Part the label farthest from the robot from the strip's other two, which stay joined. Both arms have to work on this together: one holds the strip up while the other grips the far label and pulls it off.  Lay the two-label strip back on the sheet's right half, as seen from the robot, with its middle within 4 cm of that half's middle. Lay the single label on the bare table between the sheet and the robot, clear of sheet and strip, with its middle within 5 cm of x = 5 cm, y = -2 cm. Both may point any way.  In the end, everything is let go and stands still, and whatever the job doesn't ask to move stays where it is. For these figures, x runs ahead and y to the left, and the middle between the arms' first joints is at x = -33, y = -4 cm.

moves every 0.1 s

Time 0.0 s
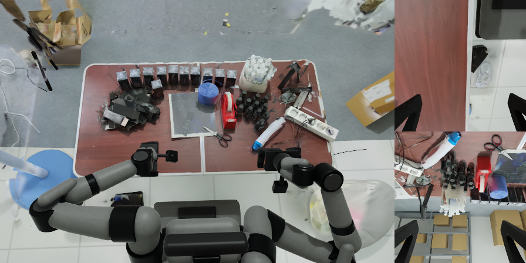C570 R567734316499582557400500498089e609731231 L457786315498600498504498400089e405697261

R499506504500498503460
R496512509500495507460
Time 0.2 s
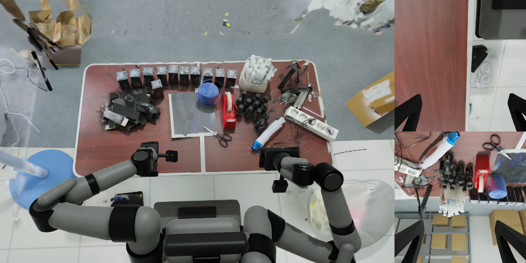C570 R567736317496582557400497496066e609731231 L457786315498600498504498400089e405697261

R495519514500493511463
R494520517502491512484
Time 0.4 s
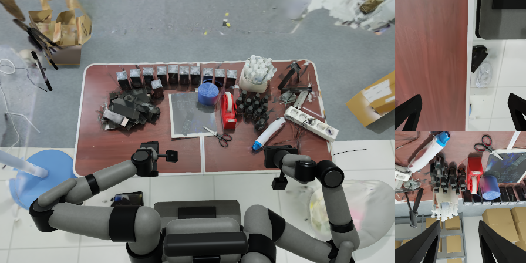C570 R566741320486582556401489492040e609734232 L457786315498600498504498400089e405697261

R493523519502490514500
R492524519502489515500
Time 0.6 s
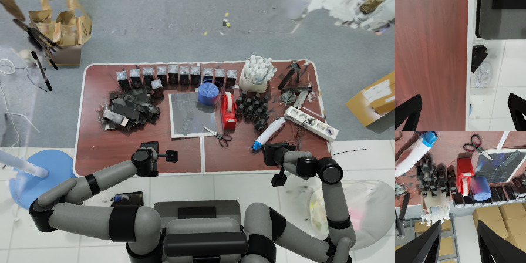C570 R565747324474580555403479485039e608738233 L457786315498600498504498400089e405697261

R492524521502489516500
R491523521503489516500e493523514
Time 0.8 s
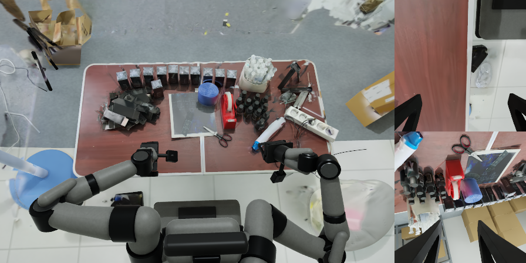C570 R563753328461576552408468478039e606743235 L457786315498600498504498400089e405697261

R488520522503492514500e494516513
R486520521501494511500
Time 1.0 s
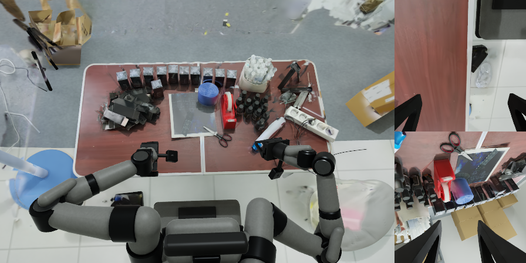C570 R560758331452572550412460473039e605747238 L457786315498600498504498400089e405697261

R484520519500495509500
R481516519500497506500
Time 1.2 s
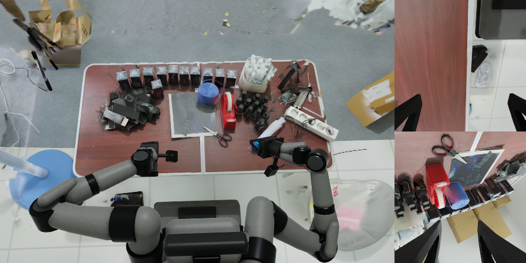C570 R557763334447570548415455471039e604749240 L457786315498600498504498400089e405697261

R478516519499500504500
R476518518498500503500e509488514
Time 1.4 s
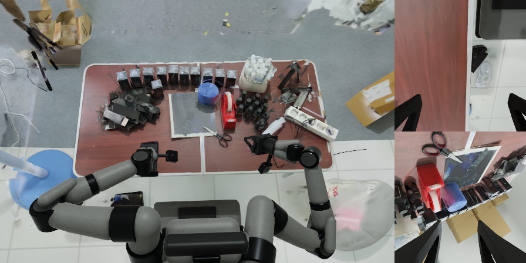C570 R552767338444568548417451473039e604749243 L457786315498600498504498400089e405697261

R475518517497502499500e510484516
R473517516496503497500
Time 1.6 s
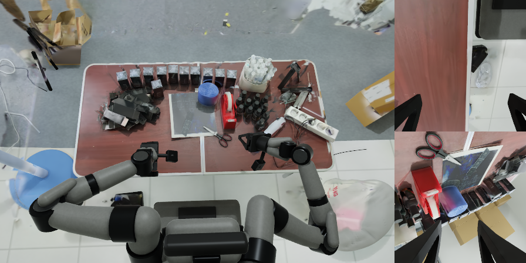C570 R547772341445569547417450476039e606746246 L457786315498600498504498400089e405697261

R472515515496504496500
R471512514497505495500
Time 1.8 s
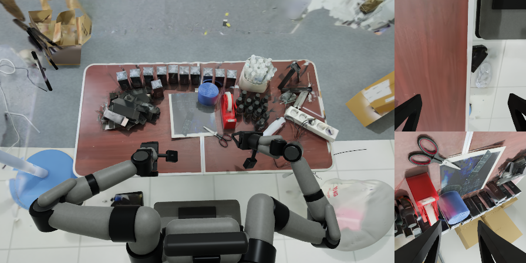C570 R540776343448572546415450481039e606745250 L457786315498600498504498400089e405697261

R471510515497506494500
R471510515496506493500
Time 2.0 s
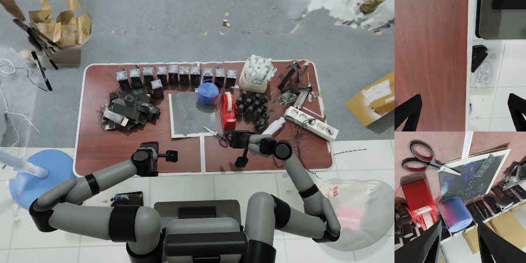C570 R534780345453576545412454487039e606744254 L457786315498600498504498400089e405697261

R471508516496507493500
R471507518497508493500e478518528
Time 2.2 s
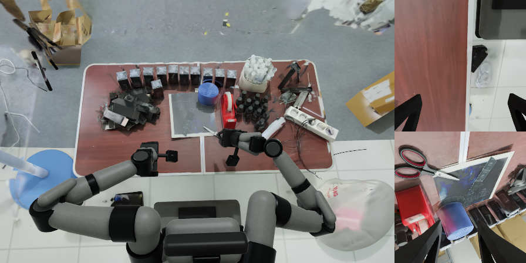C570 R528782347459580544410458493039e603746259 L457786315498600498504498400089e405697261

R470507517497508493500e474522527
R467507516496508493500
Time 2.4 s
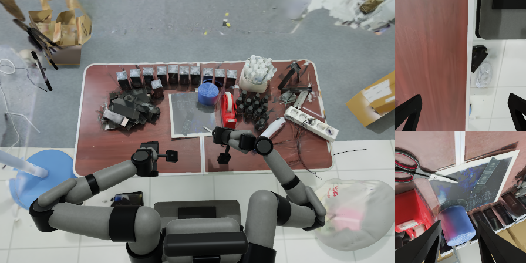C570 R522785349466584543407463500039e597751264 L457786315498600498504498400089e405697261

R467507516496508493500
R468507517496508493500
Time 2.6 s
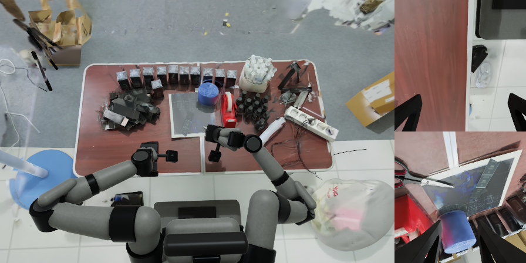C570 R515788351473587542406468507039e591754269 L457786315498600498504498400089e405697261

R468508516496508493500
R466509515496508493500
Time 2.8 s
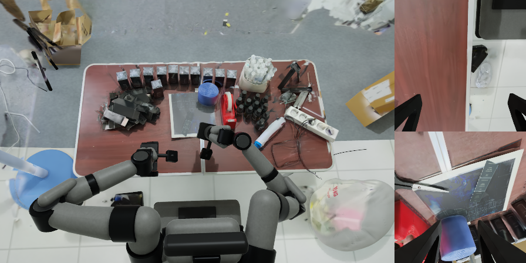C570 R509791354480589540405473514039e584757274 L457786315498600498504498400089e405697261

R466508514496508493500
R466510513495508493500
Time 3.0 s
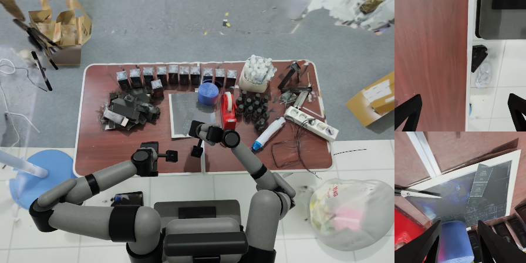C570 R503794356487592537405478520039e576759278 L457786315498600498504498400089e405697261

R467511514496507493500
R469510513496506494500e470493526
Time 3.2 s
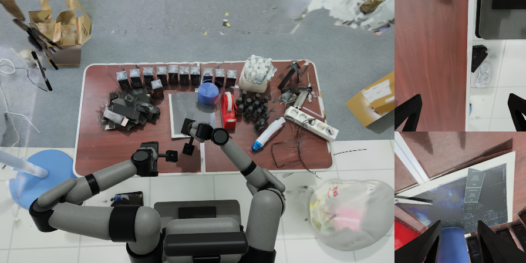C570 R496797358493594534405483526039e569759282 L457786315498600498504498400089e405697261

R480504508498504497500e486488520
R490505507500502497500
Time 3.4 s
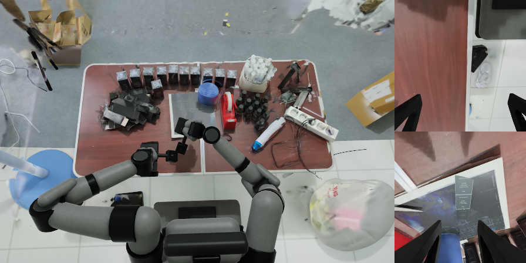C570 R492798359496594533405485529039e565758285 L457786315498600498504498400089e405697261

R493510506500502497500
R494517503499502497500
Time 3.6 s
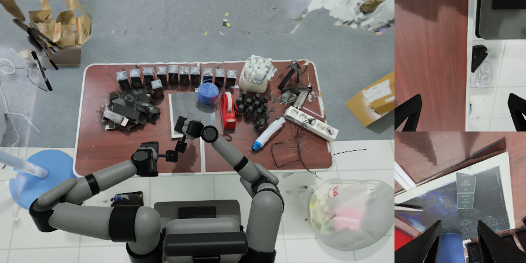C570 R492801360499595533406488531039e564757287 L457786315498600498504498400089e405697261

R491512501e496493508
R494508502e500490509
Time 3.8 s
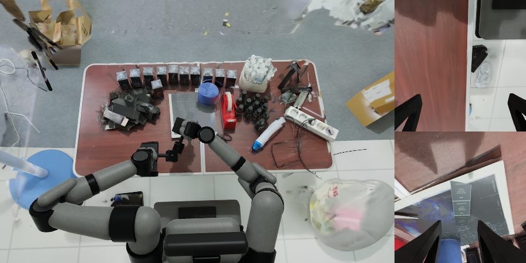C570 R490804359499595532406488532039e563757287 L457786315498600498504498400089e405697261

R499506502
R501504503
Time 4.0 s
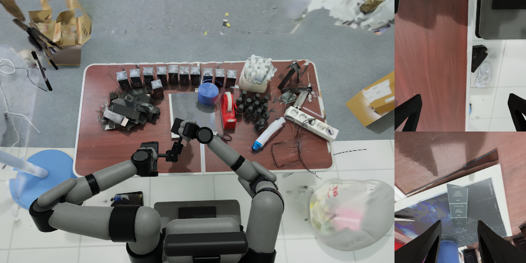C570 R489804360499595532406488531039e563756288 L457786315498600498504498400089e405697261

R502507502
R501507501
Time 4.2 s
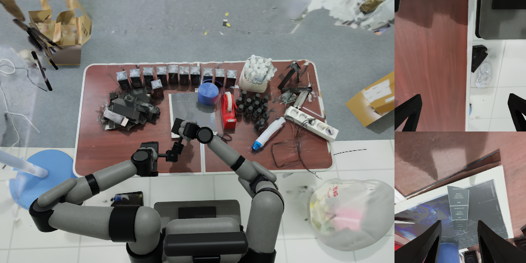C570 R489806360499595532406488532039e563756288 L457786315498600498504498400089e405697261

R501506501e503491506
R501506501e504490507
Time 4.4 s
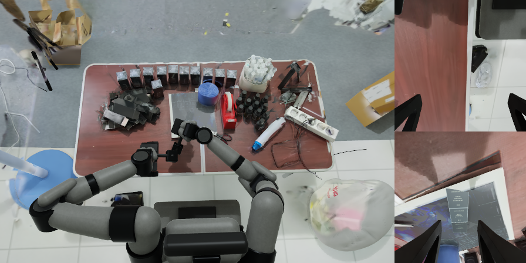C570 R489807360498595532406488531039e563755289 L457786315498600498504498400089e405697261

R502505501
R504502502
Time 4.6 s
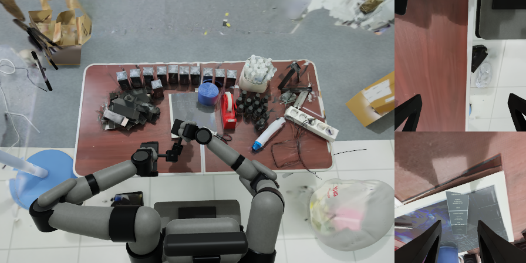C570 R489808360499595532406488531039e563754289 L457786315498600498504498400089e405697261

R503501501
R502500501
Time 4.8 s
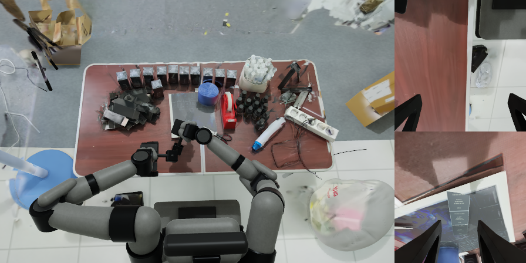C570 R489808360499595532406488531039e563754289 L457786315498600498504498400089e405697261

R502500501
R502499502
R502500501
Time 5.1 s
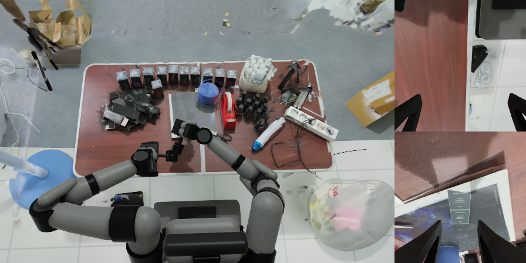C570 R489808360499594533406488531039e564754289 L457786315498600498504498400089e405697261

R500500500
hold
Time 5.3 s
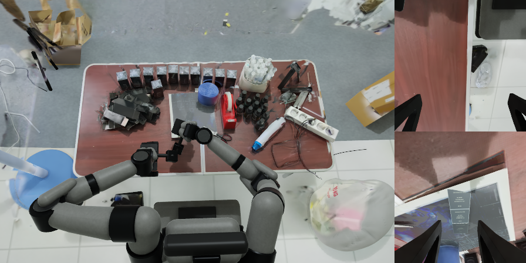C570 R490808360499594533406488531039e564754289 L457786315498600498504498400089e405697261

hold
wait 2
R500508502498500499500
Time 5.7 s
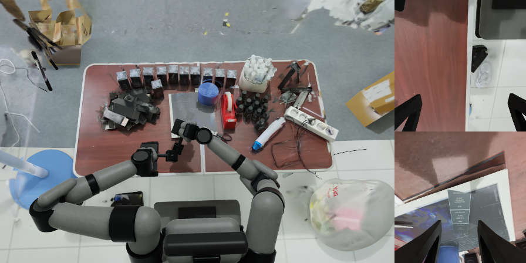C570 R490808360500595533406489531039e564754290 L457786315498600498504498400089e405697261

R499514504497499500500
R499512503
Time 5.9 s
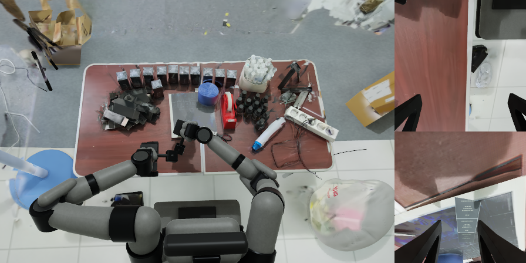C570 R491813361501595530406491532039e563754290 L457786315498600498504498400089e405697261

R494505503
R496505504499499501500
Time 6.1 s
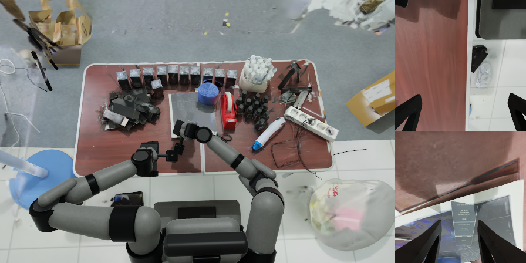C570 R490814361500596529405490531039e562754290 L457786315498600498504498400089e405697261

R497506503
R500504503
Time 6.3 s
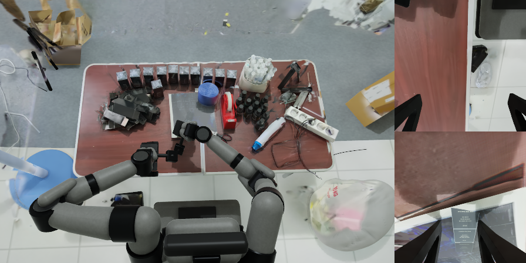C570 R490816361500596528405491531039e561754290 L457786315498600498504498400089e405697261

R498502503
R499503503e498497503
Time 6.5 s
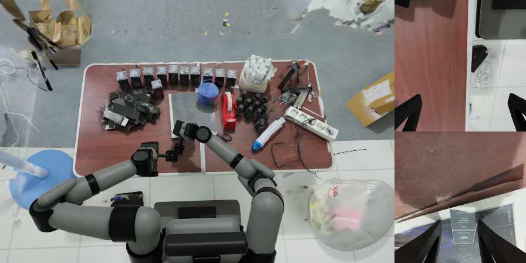C570 R490816361499596528405490531039e561754291 L457786315498600498504498400089e405697261

R499504502e498497503
R499503501
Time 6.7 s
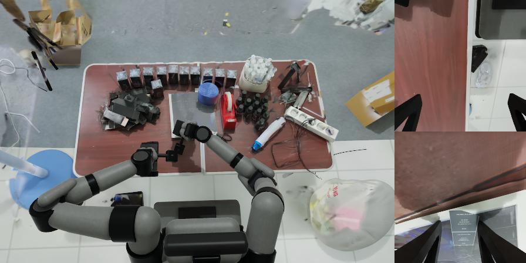C570 R490817362499596529405490530039e561753291 L457786315498600498504498400089e405697261

R499502501
R498502500
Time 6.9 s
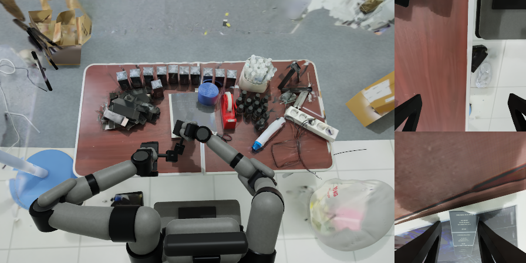C570 R490817362499596529405490530039e561753291 L457786315498600498504498400089e405697261

R499502499
R499502499
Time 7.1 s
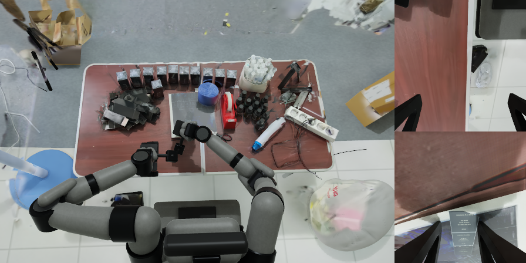C570 R490817362499596529405490530039e561753291 L457786315498600498504498400089e405697261

R499502499
R499502499
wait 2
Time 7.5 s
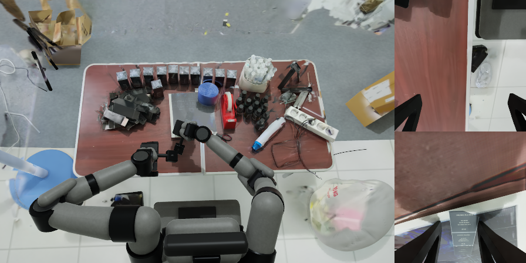C570 R490817362499596529405490530039e561753291 L457786315498600498504498400089e405697261

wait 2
R500500500500500500495
R500500500500500500495
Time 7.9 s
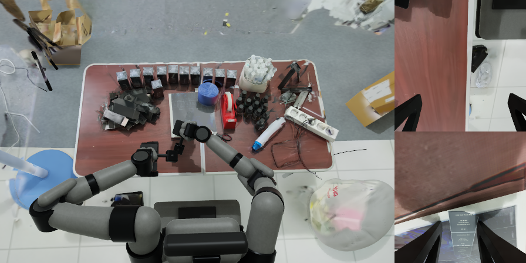C570 R490817362499596529405490530038e561753291 L457786315498600498504498400089e405697261

R501500500499500500495
R501500500499500499495
